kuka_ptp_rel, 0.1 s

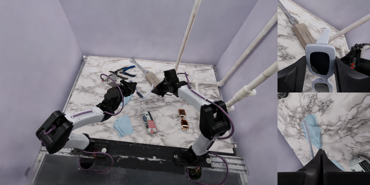R joints 26 100 72 -22 -10 68, 379 -52 130, 49 43 -76, -46 -62 -64, 0. L joints -37 75 32 40 -21 -48, 350 84 221, 96 -29 -5, -16 -67 72, 45. Camera -158 10 923, 54 3 -84, 9 -100 2

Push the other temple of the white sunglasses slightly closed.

R: PTP_REL {A1 0.19, A2 0.31, A3 0.66, A4 -0.37, A5 0.12, A6 0.15}
L: GRIP(0.0)
